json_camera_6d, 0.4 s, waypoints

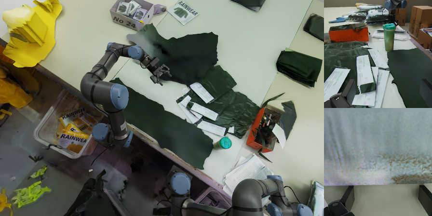R 752 656 1183, 0 34 94, 81 -55 20, 88. L 37 -189 1201, 71 70 8, -66 71 -25, 88. Camera 1334, 0 -33 -94
{"right": {"position": [0.752, 0.656, 1.183], "rotation": [-0.591, -0.760, 0.270, 0.807, -0.555, 0.203], "gripper": 0.088}, "left": {"position": [0.037, -0.189, 1.201], "rotation": [0.234, -0.127, -0.964, -0.662, 0.706, -0.254], "gripper": 0.088}}

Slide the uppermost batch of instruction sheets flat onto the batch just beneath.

{"right": {"position": [0.751, 0.654, 1.181], "rotation": [-0.591, -0.760, 0.270, 0.807, -0.555, 0.202], "gripper": 0.088}, "left": {"position": [0.037, -0.189, 1.201], "rotation": [0.234, -0.127, -0.964, -0.662, 0.705, -0.254], "gripper": 0.087}}
